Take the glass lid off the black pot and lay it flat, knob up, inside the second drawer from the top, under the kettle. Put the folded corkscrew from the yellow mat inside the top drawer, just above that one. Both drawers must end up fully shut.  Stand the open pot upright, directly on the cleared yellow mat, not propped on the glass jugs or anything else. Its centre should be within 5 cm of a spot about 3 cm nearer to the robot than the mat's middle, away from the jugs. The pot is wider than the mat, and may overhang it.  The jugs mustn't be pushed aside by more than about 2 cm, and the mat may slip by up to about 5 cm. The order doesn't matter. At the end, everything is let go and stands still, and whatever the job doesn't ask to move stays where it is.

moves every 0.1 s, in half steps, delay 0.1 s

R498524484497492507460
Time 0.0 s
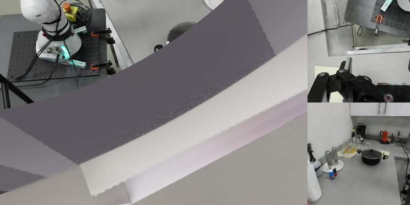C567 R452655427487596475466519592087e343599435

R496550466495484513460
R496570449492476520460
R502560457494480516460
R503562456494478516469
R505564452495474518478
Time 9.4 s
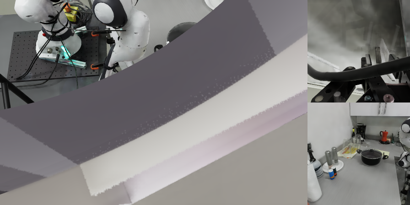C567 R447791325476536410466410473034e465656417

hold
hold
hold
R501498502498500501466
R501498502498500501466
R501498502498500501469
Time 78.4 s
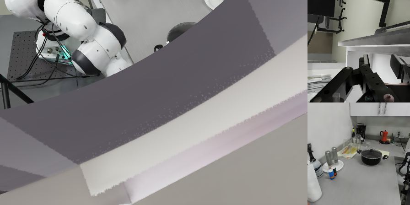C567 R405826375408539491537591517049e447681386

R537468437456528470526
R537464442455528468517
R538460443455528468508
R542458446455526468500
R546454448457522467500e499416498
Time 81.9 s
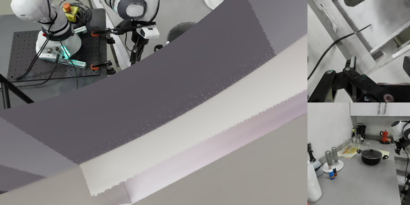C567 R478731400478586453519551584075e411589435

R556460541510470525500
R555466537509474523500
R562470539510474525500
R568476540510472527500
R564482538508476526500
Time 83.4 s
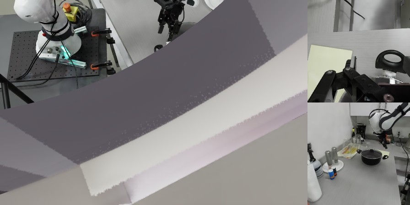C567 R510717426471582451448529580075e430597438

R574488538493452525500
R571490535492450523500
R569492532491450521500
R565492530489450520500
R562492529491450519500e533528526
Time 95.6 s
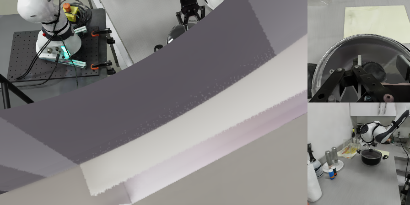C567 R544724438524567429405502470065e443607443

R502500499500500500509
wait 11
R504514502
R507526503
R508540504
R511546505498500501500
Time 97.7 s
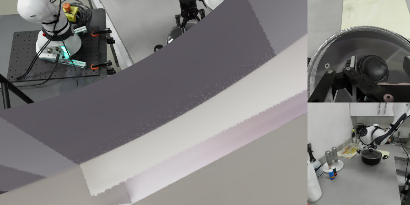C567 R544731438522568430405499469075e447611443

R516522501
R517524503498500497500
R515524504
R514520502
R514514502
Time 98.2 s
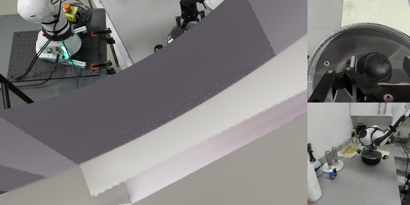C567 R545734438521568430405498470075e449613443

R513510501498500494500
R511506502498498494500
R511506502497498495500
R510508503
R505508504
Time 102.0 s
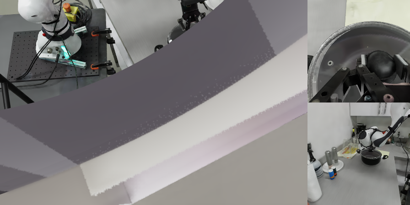C567 R547734439523567429405501469047e449613444

R499418498
R502424499
R500436497
R499446498
R500450497
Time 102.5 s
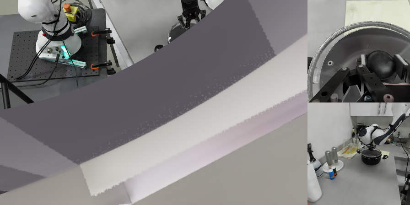C567 R546730439523568430405500469047e447611444

R500454497
R500466497
R499482498
R497496500
R500506500
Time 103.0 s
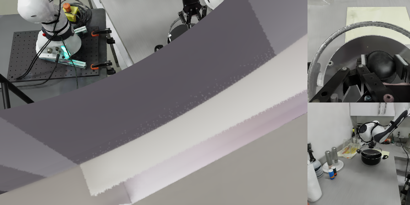C567 R546723439523566429405500469047e444608443

R500508500
R503506500
R506504501
R506504501
R506504501
R491498491508516497490
R476494483514530492490
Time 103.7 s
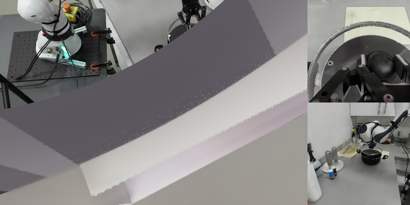C567 R545724438522567429405500470047e444608443

R465488475519544489490
R459480470520550486490
R456476470521552485490
R452476470521552485490
R449478470521552485490
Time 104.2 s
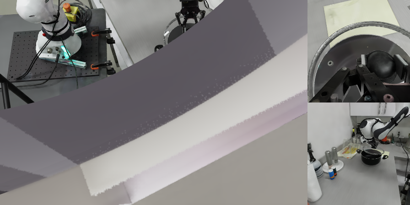C567 R538723433505576435400506499047e442606440

R444482469520554486490
R438486468520554486490
R435488467520554486490
R433492464520554486490
R433494464518554485490
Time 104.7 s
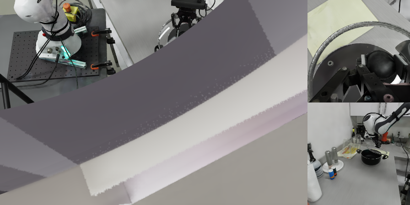C567 R528722426489584447406508533047e437602436

R432500462518554485490
R431502461518554485490
R427508456520554486490
R422512452520554486490
R420516449518552487490
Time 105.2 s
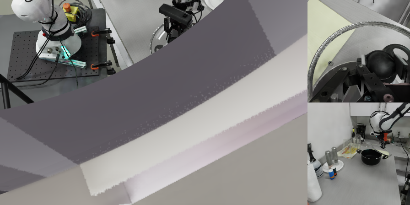C567 R516724419478591465422505562047e431598432

R419520447516550488490
R430518456512542489490
R434522459510538490490
R432526460509536491490
R430530456510536493490
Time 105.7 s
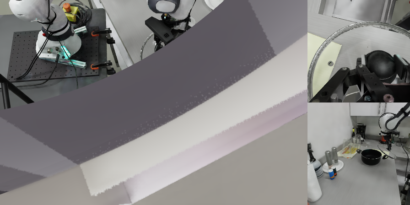C567 R502729409472594481440498580047e425595428

R446522465507528493490
R445526463505524494490
R445530463505522494490
R437536459507522495490
R447530464505518497490
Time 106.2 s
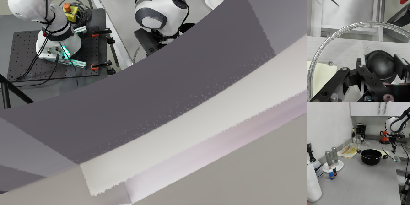C567 R491736402470595490453494588047e423595425

R446534462505516497490
R448538461506514498490
R444548459506514498490
R456542465506510498490
R455550464506510498490
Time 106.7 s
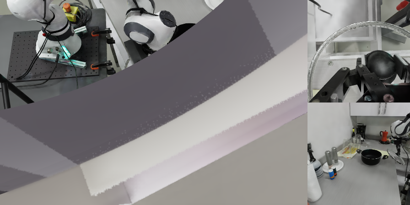C567 R480743395468595496461491592047e422595421

R453554462507508500490
R448560458506510501490
R461548466504508499490
R460552464503506500490
R458556461503506500490
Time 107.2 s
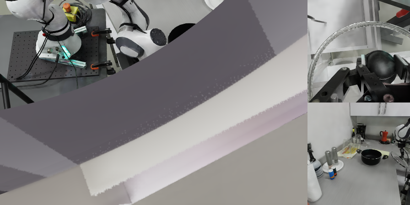C567 R471752389466594502466486593047e424598416

R454560459503506500490
R448568454503508500490
R445574450500508500490
R452566456500506500490e528534463
R454570459500506500490
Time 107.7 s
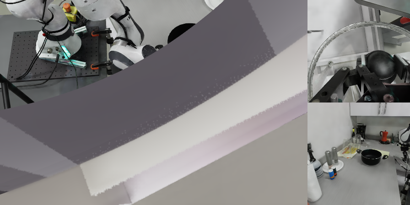C567 R462763382464593506472483595047e428603409

R455574461500508500490
R467562467500506500490
R469570463499508498490
R470576460497508500490
R477562465497506500490
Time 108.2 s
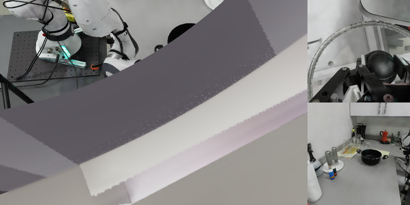C567 R454774378465593509477482596047e432610402

R479570466496508498490
R482576468495508496490
R489588471492510496490
R493598476489514495490
R507602485485516493490
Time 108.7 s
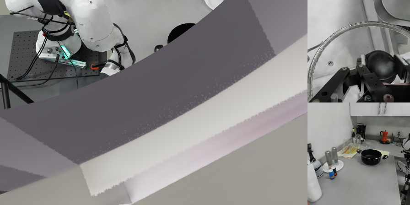C567 R452786374467594510482483597047e438620396

R520602493483516493490
R529598499480514492490
R536596502478514493490
R529596496479512498490
R520598491478510501490
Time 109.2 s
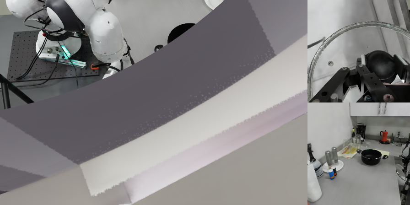C567 R457803375472596505489492599047e447634395

R501598477479508505490
R486600466480506509490
R469594456482504515490
R459588448484500519490
R447580442485498523490
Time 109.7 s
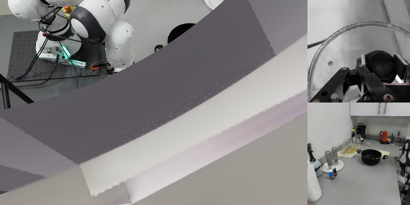C567 R455819373467594497489499599047e456650398

R438572441487498526490
R433562437486496529490
R431556436488494531490
R428554436488492531490
R425552435490490531490
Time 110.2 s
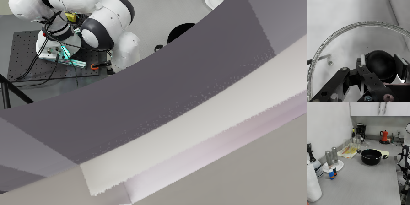C567 R445830364452587493487501599047e458665399

R424552434490488531490
R421552433492488530490
R421552433492486530490
R421554433492486530490
R425554435494486529490
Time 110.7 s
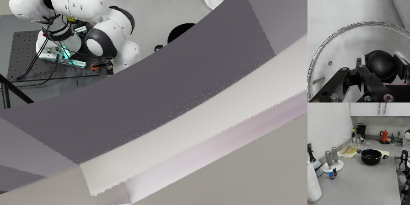C567 R432839357439578489483500598047e458678400

R430552439494486526490
R447538449494488519490
R452534456494490516490
R454528459496492515490e474550487
R458522461496492512490e473540482
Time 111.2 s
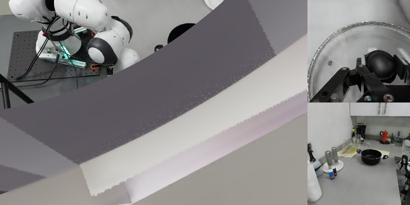C567 R425847351432571485478499597047e455690400

R460522464495494511490
R463520472496498508490
R466518480496500508490
R471514484496498508490
R472514485496498508490
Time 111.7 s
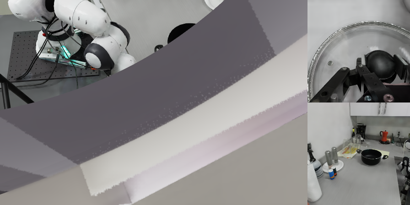C567 R421850348430570484476499597047e452695397

R472514485496498508490e477522482
R470514485496498508490e475520478
R471512486495500506490
R472508485493502505490
R476504487493502505490
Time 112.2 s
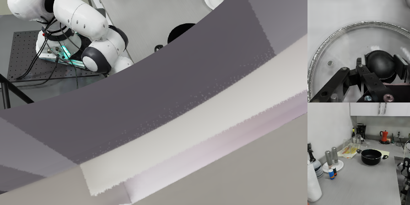C567 R419853347430569484475497597047e449697396

R481500491493502505490
R483500493493500505490
R481500494493500505490
R482500495495500503490
R485500496
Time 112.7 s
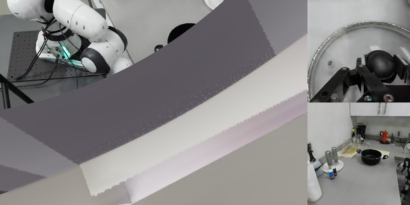C567 R418853347429568482475499597047e449698395

R491498494
R497498495
R499496496
R500498497
hold
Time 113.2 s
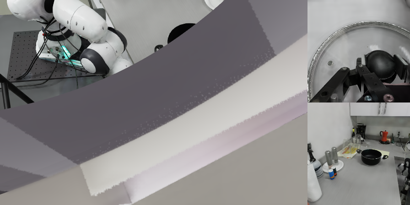C567 R417853346428567482475500597047e448698395

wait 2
R502498499498500501517
R500498500498500501517
R500498500498500501517
R504500502500500500512
R505504507
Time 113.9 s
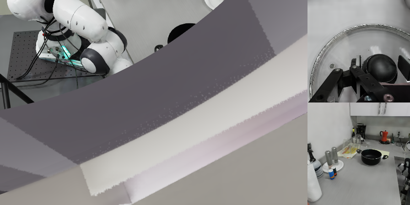C567 R416852345428566481475500597064e448698395

R505504507
R502504506
R502504506
R502504506
R502504506
R501504504
R501504504
R500504503
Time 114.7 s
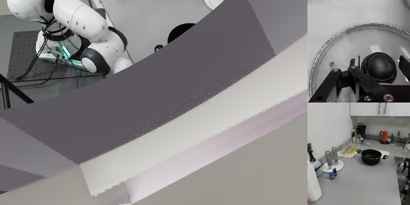C567 R417853346428567481475500597064e449697395

hold
R505486504
R512470506501500502500
R512444516507500510500
R508420526512500521500
R490416534518500532500
R474422540523498540500
R456432553526500543500e502490496
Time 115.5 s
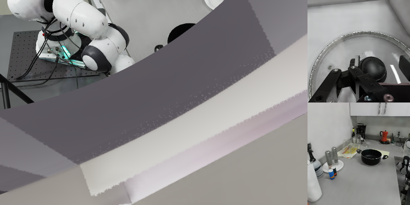C567 R417843350420558485477493597064e451694396

R446444563528502544500e495504496
R462464544522502531500
R474470546518502519500
R478472552515504511500
R478470562516506508500
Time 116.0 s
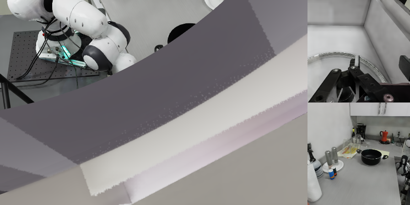C567 R410835361410543493483479596064e452692396

R483462576514510502500
R488454584510514497500
R493452576507514495500
R495454579504514492500
R496458584502516489500e506424481
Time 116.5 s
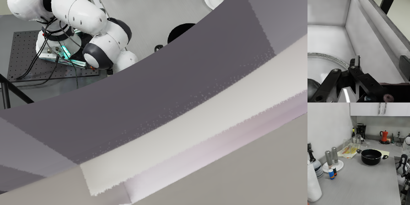C567 R409831375409542501489473596064e454687396

R496468584501516487500e503434483
R494476585501516487500
R490492586502516489500
R489504574500514490500
R491514550500510493500
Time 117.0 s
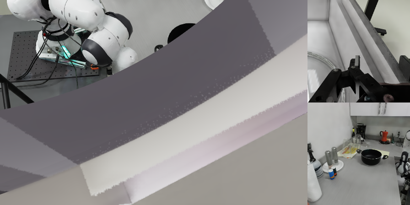C567 R409829388412547508495473596064e455680395

R495520531501508494500
R497526517499506496500
R497532510499504496500
R499528498
R500524490
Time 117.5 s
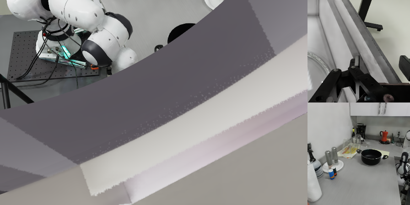C567 R408831392413548511497473596064e454680395

R505518482496502498500
R504516478
R502512474494500499500
R498510472494498499500
R499508467492498499500
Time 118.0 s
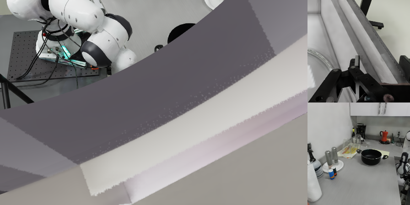C567 R410832391414549511497474597064e454681394

R500508458490496500500
R502508447487496499500
R504506436486494498500
R507506419482492498500
R507504407479490498500
R509504391473486497500
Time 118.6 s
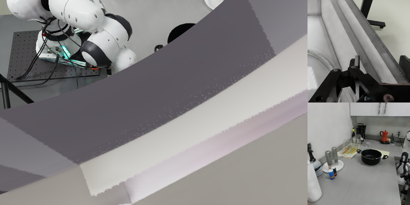C567 R411832387414550509498479598064e454681395

R511502380470484496500
R512502371469482495500
R511502367468480496500
R511502367468480496500
R512504369468480496500e501516504
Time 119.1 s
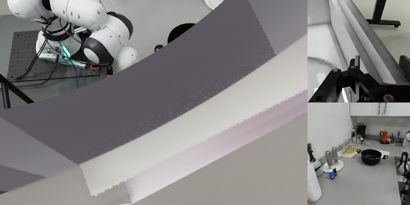C567 R413830371414551497493493600064e455681396

R509508398475484496500e498516501
R507510407478484496500
R506510415480486497500
R504510426483486497500
R505510431483486497500
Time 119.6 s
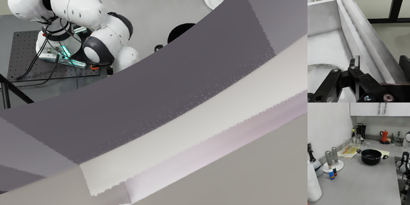C567 R414830359415551488488505599064e456681397

R505510435484486499500
R505510438484486499500
R506510442486488498500
R504510443487488499500e493518497
R504510443489488498500e493516493
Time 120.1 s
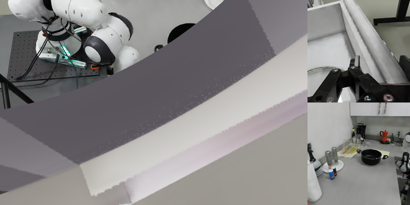C567 R415829354416551483486510598064e456682397

R502510444489488498500
R501510446489490498500
R501510453492492499500
R500510458493492497500
R501510463493494497500
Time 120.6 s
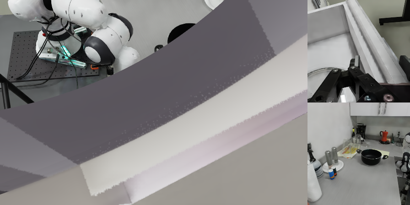C567 R416829350416550479484513598064e456682397

R500510466494494499500
R500510466494494499500
R500510466496494498500
R500510466496494498500
R500510466496494498500
R499484467496494498500
R499458467496494498500
R495448489496498498500
R492442513498502497500
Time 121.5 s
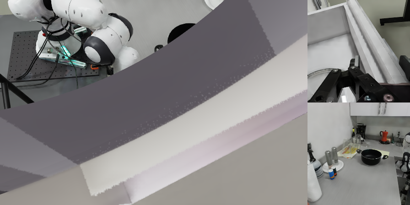C567 R415827349416550479484514598064e456681397

R488460545500506497500
R483482573500510497500
R486494566500508497500
R486508566500508497500
R486514564502510499500
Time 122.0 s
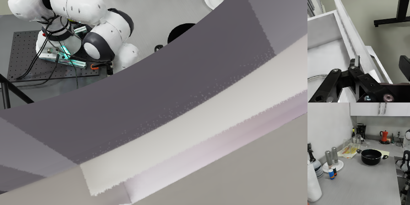C567 R413825359415550483489514598064e457677397

R486522559502510499500
R486530554500508497500
R486536542
R487540534500504497500
R489540522
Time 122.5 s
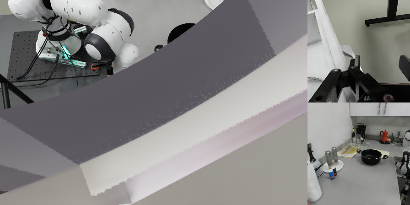C567 R411829369415551489494513599064e457679398

R493540515
R502532499
R506524488496498498500
R511518480
R513514476495496496500e494512495
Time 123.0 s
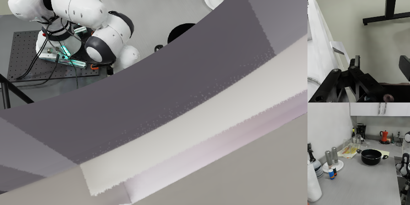C567 R411833370415551489495513599064e457682399

R512510475493494497500e495510496
R511510470493494497500
R514510468493492497500
R517512466493490497500
R521512461492488496500
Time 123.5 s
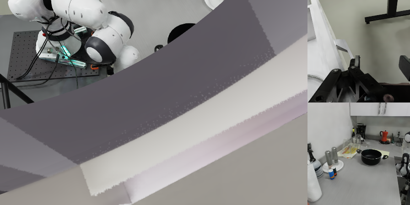C567 R412833369415552487495516599064e457682399

R525514455492486496500
R530516449491484494500
R534516444488482494500
R543520436484478492500
R547520428481476491500
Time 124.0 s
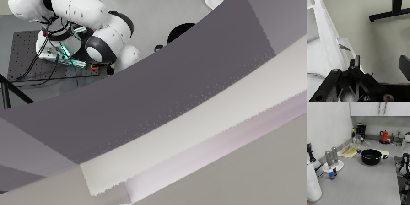C567 R414833365416552482492521598064e457683400

R556522416478470489500e508526526
R565524408476468487500e509530530
R570524402472466485500
R574524396472464485500
R577522397471462486500
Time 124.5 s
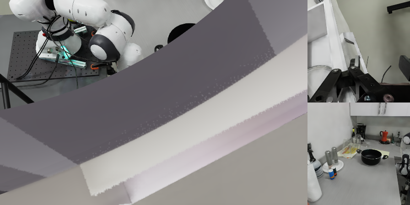C567 R422835354423553465482534592064e458686404

R578522399471462486500
R577520401471462486500e500546532
R577518401471464486500e496546525
R576516402474464487500
R571512406476466487500
